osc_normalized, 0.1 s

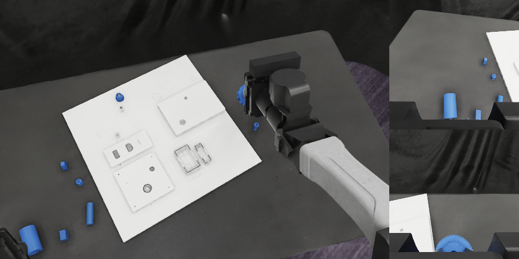R 501 -252 121, 89 -3 -45, -4 -100 -1, 30. L 297 303 133, 76 11 -64, 14 -99 0, 32. Camera 159 -2 780, 40 -13 -91, -29 -96 1

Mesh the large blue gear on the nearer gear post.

[0.046, 0.156, -0.014, 0.003, 0.001, 0.077, 0.45, 0.000, 0.000, 0.000, 0.000, 0.000, 0.000, 0.14]
